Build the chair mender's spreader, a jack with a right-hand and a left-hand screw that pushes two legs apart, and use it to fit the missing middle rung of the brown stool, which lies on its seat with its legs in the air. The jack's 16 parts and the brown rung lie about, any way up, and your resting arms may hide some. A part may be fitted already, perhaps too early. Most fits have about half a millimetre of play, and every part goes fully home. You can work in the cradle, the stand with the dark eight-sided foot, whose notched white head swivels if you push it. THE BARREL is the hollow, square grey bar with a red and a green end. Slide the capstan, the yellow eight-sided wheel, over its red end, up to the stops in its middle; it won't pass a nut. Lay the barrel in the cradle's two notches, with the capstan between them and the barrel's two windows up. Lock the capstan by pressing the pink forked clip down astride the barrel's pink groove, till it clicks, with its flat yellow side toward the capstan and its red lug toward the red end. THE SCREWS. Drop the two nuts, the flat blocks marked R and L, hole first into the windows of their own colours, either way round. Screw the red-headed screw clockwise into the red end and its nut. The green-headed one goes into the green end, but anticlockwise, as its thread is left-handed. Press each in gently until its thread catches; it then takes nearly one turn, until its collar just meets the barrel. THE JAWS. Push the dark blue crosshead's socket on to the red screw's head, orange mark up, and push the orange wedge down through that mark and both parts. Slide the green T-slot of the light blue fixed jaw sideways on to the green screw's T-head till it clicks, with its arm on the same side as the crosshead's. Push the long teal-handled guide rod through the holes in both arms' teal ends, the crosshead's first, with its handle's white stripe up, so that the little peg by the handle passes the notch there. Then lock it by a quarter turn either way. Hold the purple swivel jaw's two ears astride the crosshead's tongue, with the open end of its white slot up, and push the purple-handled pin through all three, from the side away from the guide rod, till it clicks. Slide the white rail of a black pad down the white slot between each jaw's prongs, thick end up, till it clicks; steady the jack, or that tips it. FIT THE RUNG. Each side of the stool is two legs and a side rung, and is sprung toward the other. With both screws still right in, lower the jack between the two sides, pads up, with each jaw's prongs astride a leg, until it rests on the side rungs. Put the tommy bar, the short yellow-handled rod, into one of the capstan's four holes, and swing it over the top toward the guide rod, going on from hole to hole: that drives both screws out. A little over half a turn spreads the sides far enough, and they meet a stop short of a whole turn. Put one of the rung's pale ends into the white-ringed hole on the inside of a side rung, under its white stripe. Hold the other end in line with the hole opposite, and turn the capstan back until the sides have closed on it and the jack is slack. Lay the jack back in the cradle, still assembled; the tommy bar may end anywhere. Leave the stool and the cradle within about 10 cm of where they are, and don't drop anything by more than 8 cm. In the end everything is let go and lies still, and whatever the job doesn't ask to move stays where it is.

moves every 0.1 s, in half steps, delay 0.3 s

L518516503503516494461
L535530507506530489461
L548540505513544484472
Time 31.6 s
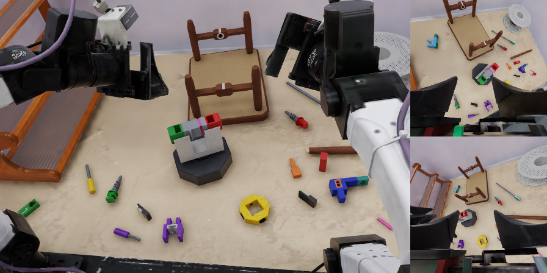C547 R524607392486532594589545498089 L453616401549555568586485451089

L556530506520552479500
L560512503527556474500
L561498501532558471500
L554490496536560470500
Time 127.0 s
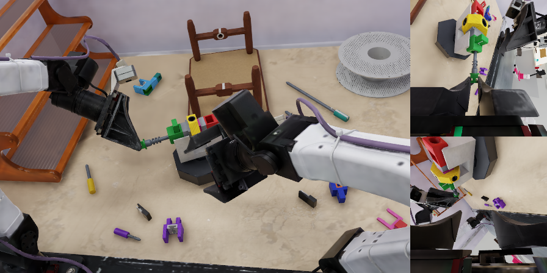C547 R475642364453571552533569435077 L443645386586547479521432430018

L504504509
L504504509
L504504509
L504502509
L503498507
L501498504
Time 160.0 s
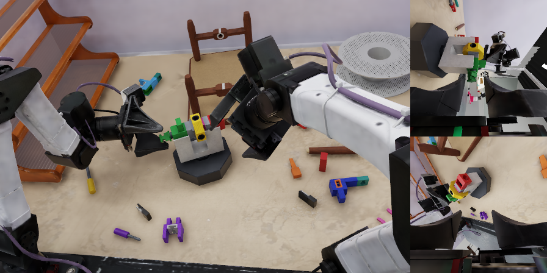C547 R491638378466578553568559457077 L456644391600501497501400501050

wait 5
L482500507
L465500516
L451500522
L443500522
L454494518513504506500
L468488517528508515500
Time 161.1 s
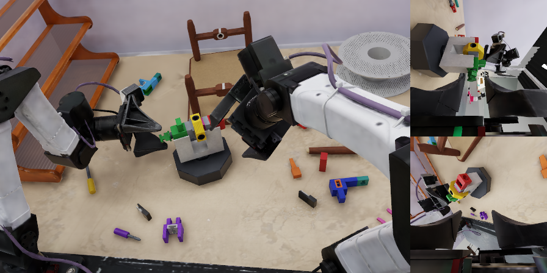C547 R491638378466578553568559457077 L454644392600501498501400501051

L482482509541510522500
L489480504548512525500
L489500494544512528489
L486518485537510531489
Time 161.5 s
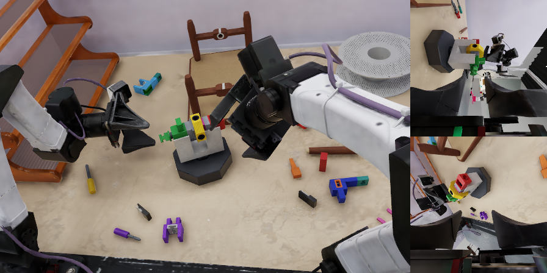C547 R491638378466578553568559457077 L448643395600504500504400493051

L487520481539508534491
L488514479543506534500
L490512478545506533500
L492510478545508531500
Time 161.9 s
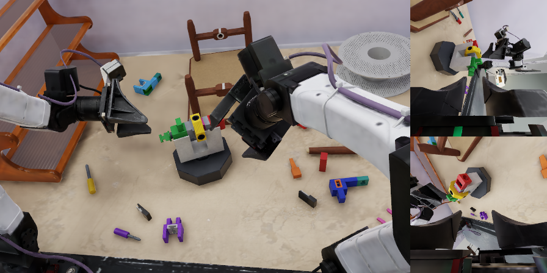C547 R491638378466578553568559457077 L447639397599515498513406468041

L495506481545508531500
L494500487548506529500
L496498489548506529500
L496496491548506527500
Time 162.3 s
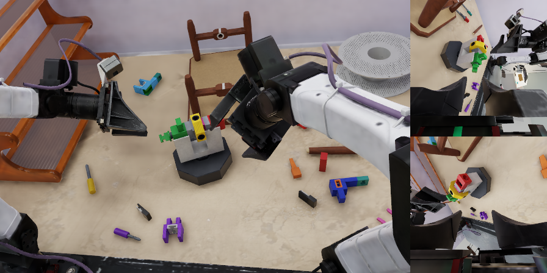C547 R491638378466578553568559457077 L446640394596529501525419446041

L496498491548504527500
L496502491548504529500
L496504491548504529500
L494512489545504531500
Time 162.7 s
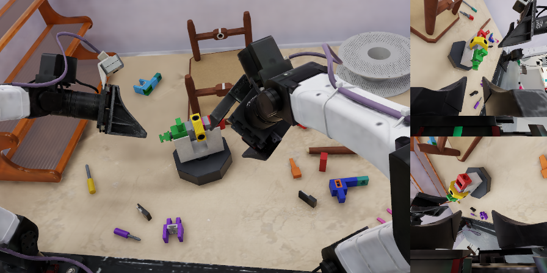C547 R491638378466578553568559457077 L446639392591541507532439427041

L490520488543502530500
L490524486541500530500
L490522488543500530500
L491518492545500531500
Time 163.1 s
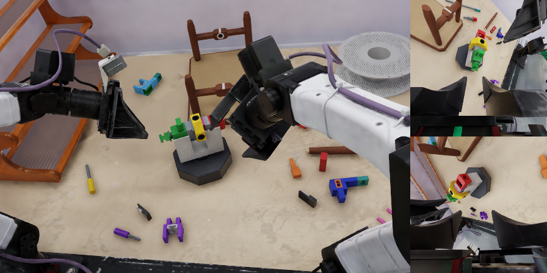C547 R491638378466578553568559457077 L447637390586548516535466413041

L492516499547500531500
L491518502547498531500
L491518504548498529500
L492514509550498527500
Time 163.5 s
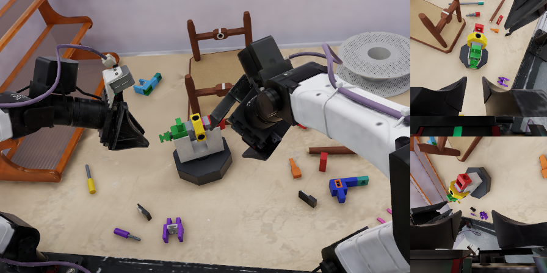C547 R491638378466578553568559457077 L447638387580554525535492407041

L496508513552498526500
L499504516554498526500
L500502520555498524500
L502502523556496525500
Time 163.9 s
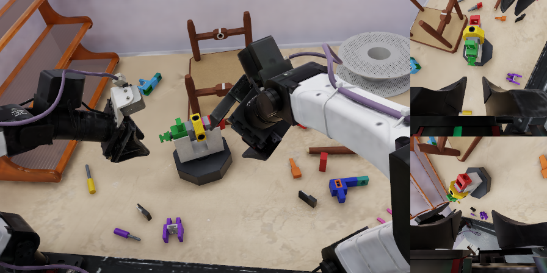C547 R491638378466578553568559457077 L447641384573558535531518407040

L501500527557496523500
L503498527557496523500
L501494527542496514500
L499492526527494507500
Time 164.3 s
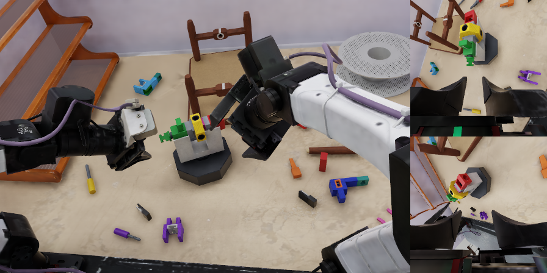C547 R491638378466578553568559457077 L448643384567557547523544413040

L500492522514492501500
L501496516508494499500
L502502511
L502506509
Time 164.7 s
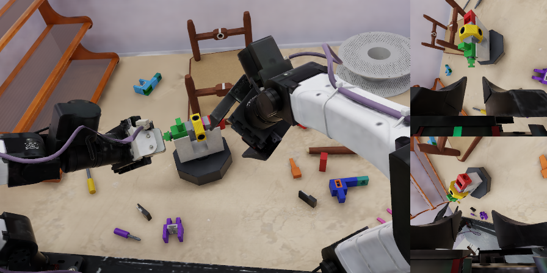C547 R491638378466578553568559457077 L448642385564552556517562423040

L501506506
L502504502
hold
hold
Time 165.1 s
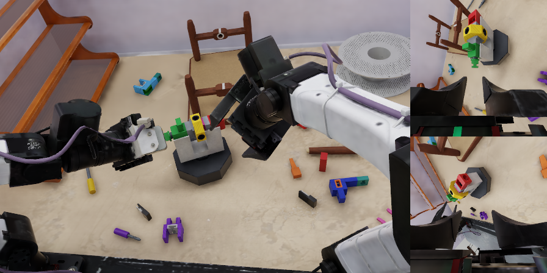C547 R491638378466578553568559457077 L448642387563551559519564425040

hold
hold
hold
L511504506
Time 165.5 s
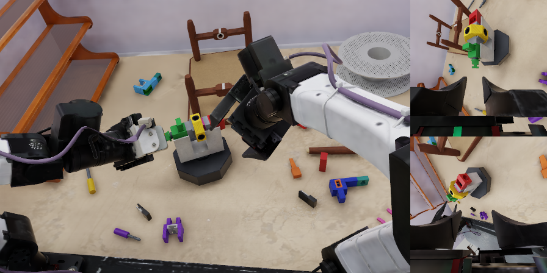C547 R491638378466578553568559457077 L449642387563550560519564426040

L522504514498502498500
L532506516
L538496517501502494500
L540482515502502490500
L536472515504502489500
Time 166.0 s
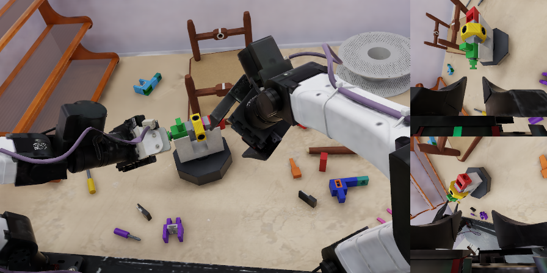C547 R491638378466578553568559457077 L449645388562552559518564425040

L536464515504502487500
L536462517504502487500
L538464517504502489500
L538468517504502489500
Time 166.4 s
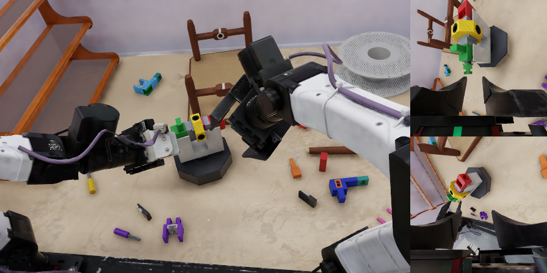C547 R491638378466578553568559457077 L452649389560554558516563424040

L536468515504502489500
L530466512504502489500
L526464511504502491500
L525462509504502491500
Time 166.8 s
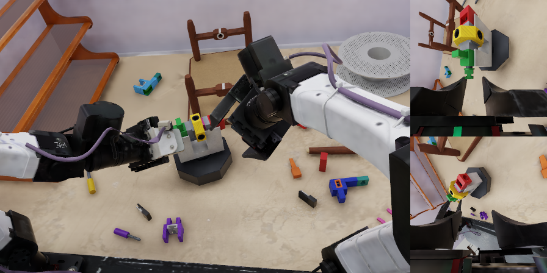C547 R491638378466578553568559457077 L454649390561554558517563424040

L523464510504502491500
L521468508502502490500
L519470508501502492500
L517472505501502492500
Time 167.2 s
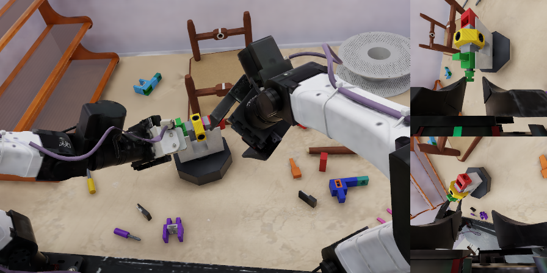C547 R491638378466578553568559457077 L455648391561553559517563425040

L512482500
L504496499
L501504496
hold
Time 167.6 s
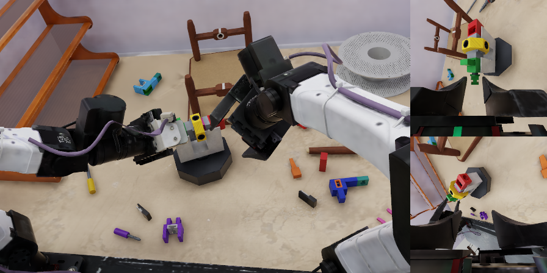C547 R491638378466578553568559457077 L457645392563550559519564426040

hold
hold
hold
hold
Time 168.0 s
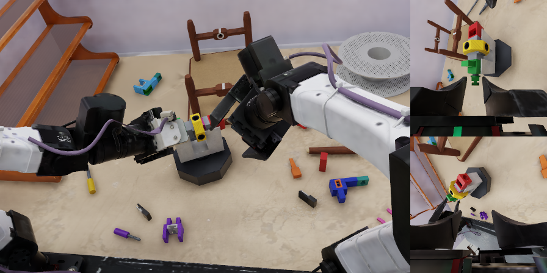C547 R491638378466578553568559457077 L458644392564550559519564425040

hold
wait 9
L498502500500500500460
L500502500500500500460
L500502500500500500473
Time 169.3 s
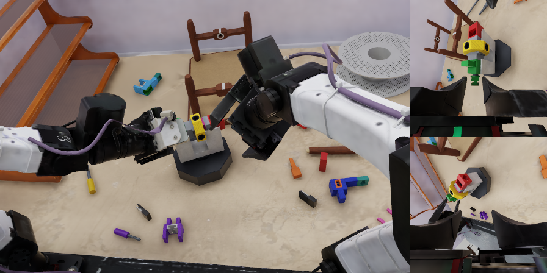C547 R491638378466578553568559457077 L458644392564550559520563425040

L502498502502500500480
L502498502502500500480
L501498504502500500481
L509498508487498496490
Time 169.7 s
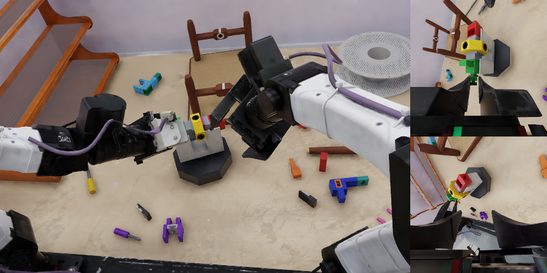C547 R491638378466578553568559457077 L458645391564550558519562424020

L512496510471498491490
L513496506457498488490
L514498503446500482483
L514498501443500479483
L512498500441500479483
L511498498441498479490
L509498496441498479490
